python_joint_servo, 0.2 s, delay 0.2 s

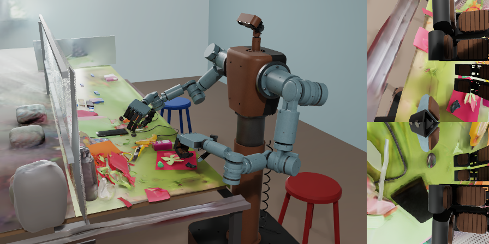R joints 125 -59 57 40 -37 59 -141, 490 -413 51, 27 -21 -94, -84 -53 -12, 46, tips -73 -72 109, -81 -127 117, -60 -141 115, -14 -82 62, 5 -92 54. L joints -100 -81 -116 88 -93 -97 -91, 402 232 141, 7 -3 -100, 65 -76 7, 46, tips -74 76 107, -78 130 113, -56 143 112, -12 82 60, 8 92 53. Camera 946 1615 842, -32 -88 -34, -94 34 0
right.servo_j([2.177, -1.035, 0.998, 0.694, -0.653, 1.032, -2.468])
right.gripper.move(0.046)
right.move_thumb(-0.073, -0.072, 0.109)
right.move_index(-0.081, -0.127, 0.117)
right.move_middle(-0.060, -0.141, 0.115)
right.move_ring(-0.014, -0.082, 0.062)
right.move_little(0.005, -0.092, 0.054)
left.servo_j([-1.749, -1.419, -2.024, 1.528, -1.630, -1.689, -1.585])
left.gripper.move(0.046)
left.move_thumb(-0.074, 0.076, 0.107)
left.move_index(-0.078, 0.130, 0.113)
left.move_middle(-0.056, 0.143, 0.112)
left.move_ring(-0.012, 0.082, 0.060)
left.move_little(0.008, 0.092, 0.053)

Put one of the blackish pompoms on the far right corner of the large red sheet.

right.servo_j([2.243, -1.115, 0.991, 0.447, -0.632, 1.130, -2.622])
right.gripper.move(0.047)
right.move_thumb(-0.072, -0.072, 0.109)
right.move_middle(-0.059, -0.141, 0.115)
left.gripper.move(0.050)
left.move_thumb(-0.074, 0.076, 0.106)
left.move_index(-0.078, 0.129, 0.113)
left.move_ring(-0.012, 0.082, 0.061)
